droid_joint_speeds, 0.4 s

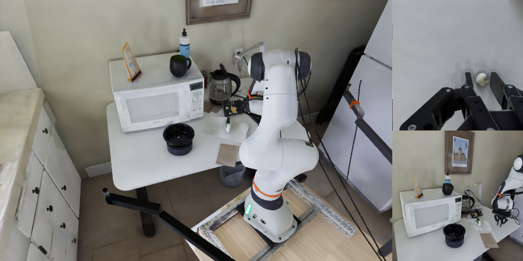R joints -39 42 -9 -120 19 161 34, 361 -426 18, 0 0 -100, 99 -14 0, 30. Camera -293 542 1059, 60 -42 -68, -58 -82 0

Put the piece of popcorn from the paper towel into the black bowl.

[0.01, 0.00, -0.01, 0.00, -0.01, -0.01, 0.01, 0.84]
